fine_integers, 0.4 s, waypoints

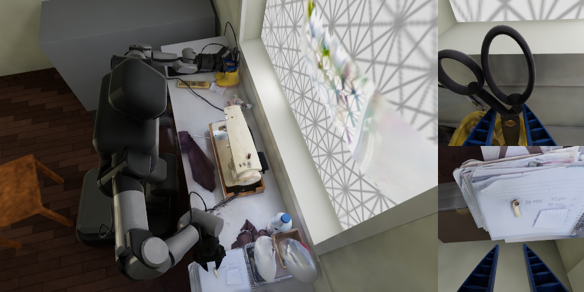R 247 -491 161, 4 -47 -88, 100 9 0, 31. L 440 574 165, 92 21 -33, 22 -98 -2, 32. Camera 274 -573 1381, 3 46 -89, 100 -7 0
24746,-49095,16096,18547,20220,-4638,3139,44030,57367,16524,-24435,-2511,-17248,3220

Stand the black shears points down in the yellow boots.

24739,-49118,16119,18550,20201,-4653,3152,44063,57064,14199,-24790,-2404,-16591,0
